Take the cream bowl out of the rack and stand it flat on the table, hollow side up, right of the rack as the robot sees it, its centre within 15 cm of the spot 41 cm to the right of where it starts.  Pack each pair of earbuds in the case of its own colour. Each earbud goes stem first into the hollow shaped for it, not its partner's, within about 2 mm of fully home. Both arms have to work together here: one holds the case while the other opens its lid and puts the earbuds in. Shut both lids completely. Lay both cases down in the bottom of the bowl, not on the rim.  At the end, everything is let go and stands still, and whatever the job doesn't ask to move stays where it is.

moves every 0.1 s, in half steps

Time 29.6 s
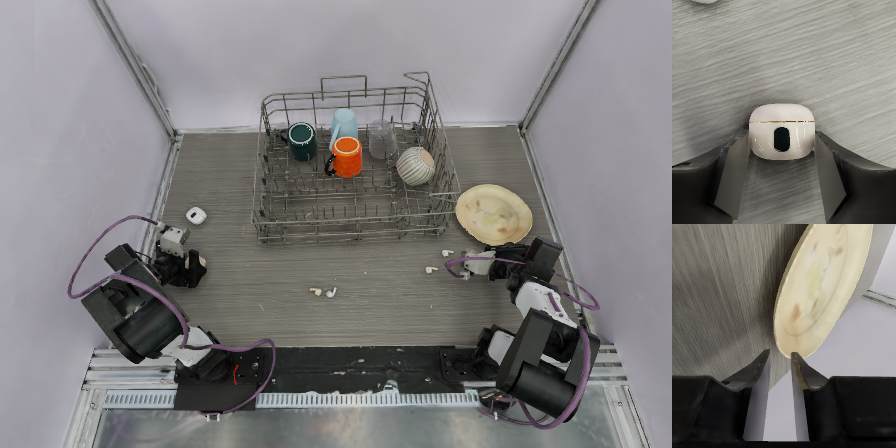C559 R603724363492565576499424565020 L398731357529561573594496466054

L487486509506498505490
L489488511508500505490
L491488513508500505490
L493492511506502503490
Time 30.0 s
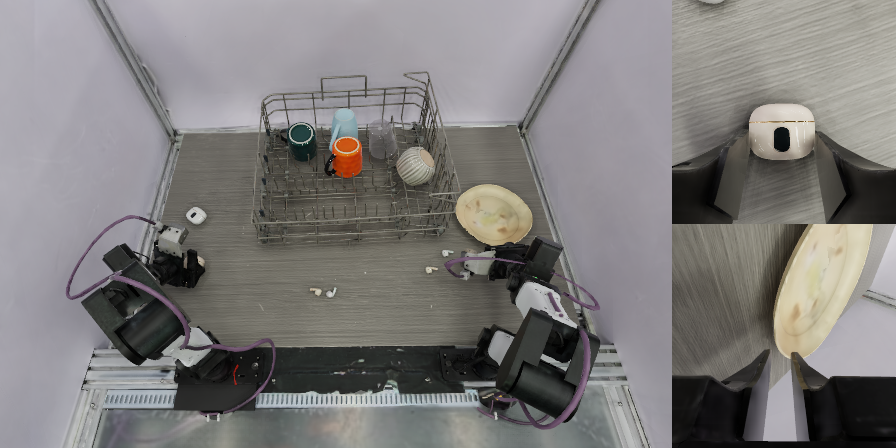C559 R603724363492565576499424565020 L398730357528561574594497467054

L495492510506502503490
L495494508
L499498506
hold
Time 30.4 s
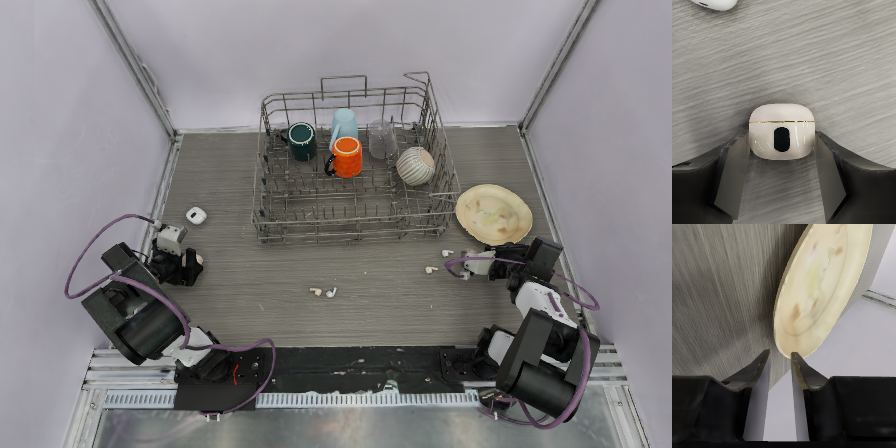C559 R603724363492565576499424565020 L396730358527560575594500467054

hold
L504500500
L506502499
L506502499
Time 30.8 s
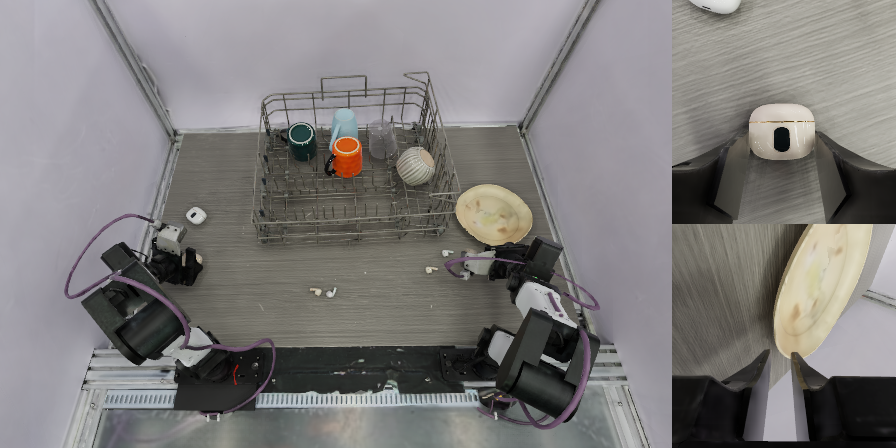C559 R603724363492565576499424565020 L396729358527560576594500466054

L504502498
L504502498
L504504498
L502504496
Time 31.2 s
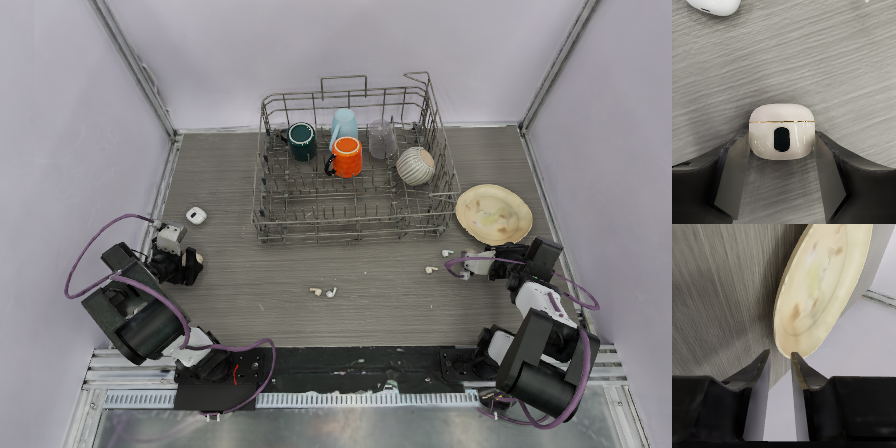C559 R603724363492565576499424565020 L396729358527559576594500466054

L502504496
R507460509500502502500 L504474504501508512490
R514420518497504506500 L505444515502516522490
R506374525495510514500 L515418534508528541490
R488360521487514525500 L523402551514538560490
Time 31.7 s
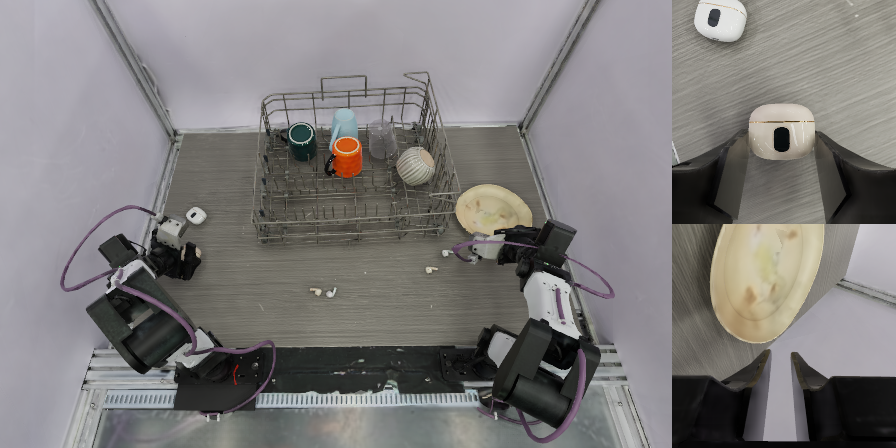C559 R606706369495560580499420560020 L398721362528558576590511458054

R449378503476524542500 L543410557517542568490
R416398492466530555500 L553424556519540572490
R387418481461538564496 L558424558525536573490
R378430474459548568500 L560414562533534576490
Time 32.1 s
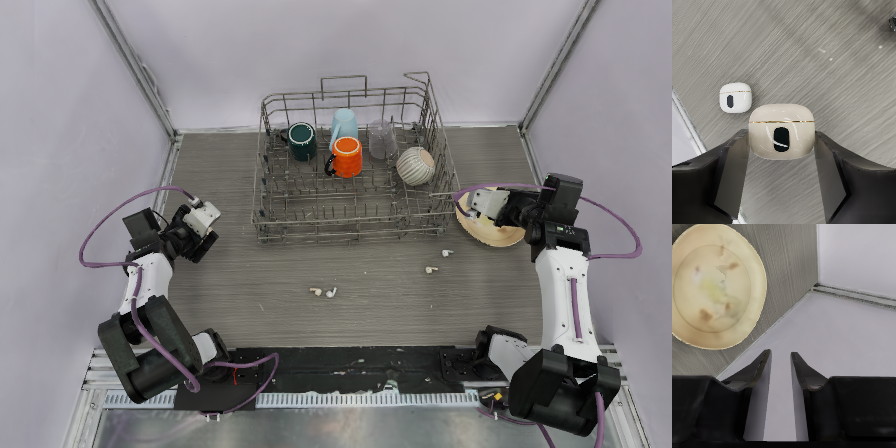C559 R596682374489559580515421560019 L408711370531559575571538441054

R368448469459556572493 L564396567545530575490
R367458466461562572500 L567382569555528572490
R365462464465566571494 L576372560562524565490
R367460464471568569500 L581366552567520557490
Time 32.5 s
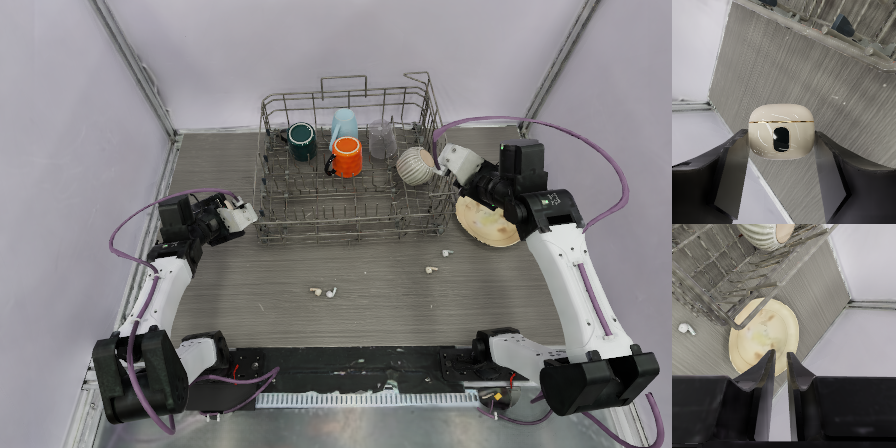C559 R570668374481563575549440563012 L424699377533553578540567438054

R365460462477566568500 L585362537569514549490
R363460462481566568500 L586360525572512541490
R364460458485562569500 L586362507573508530490
R362458458487560569500 L585366492572506521490
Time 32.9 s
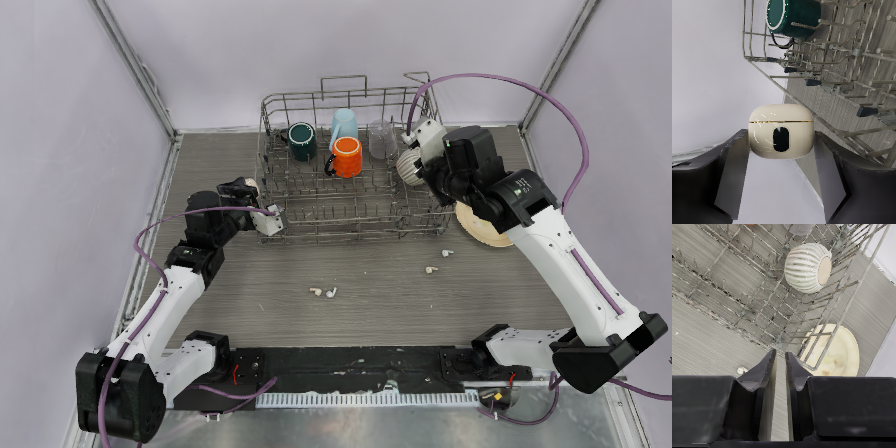C559 R541657367474561575580470552009 L445680380541532586513591460054

R364458452489556571500 L581372472571504511490
R365456448491554571500 L578374460570502503490
R365456440491550573491 L570372443567500493490
R368454436490548575491 L563370430566498485490
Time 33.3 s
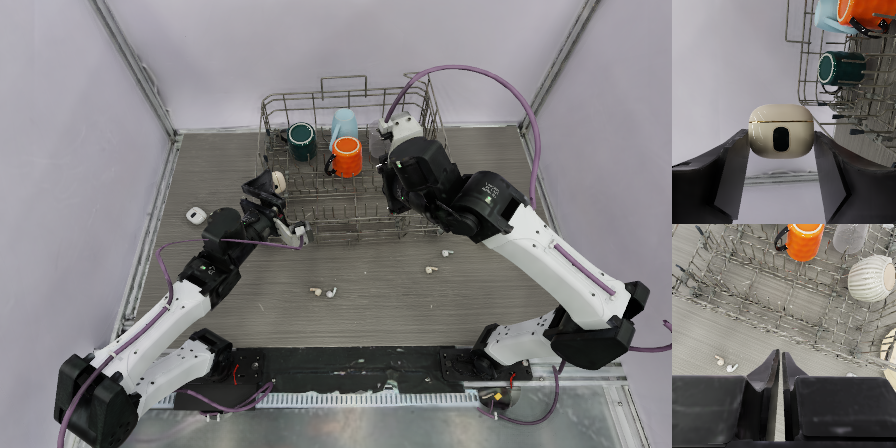C559 R516649357465553577592504539002 L463665373552509585506599487054

R370454431488544577500 L549372412563498472490
R375452427486540577500 L534376399558496462490
R383454426484536575500 L512388385550498447490
R389454426484534575500 L495394375543498436490
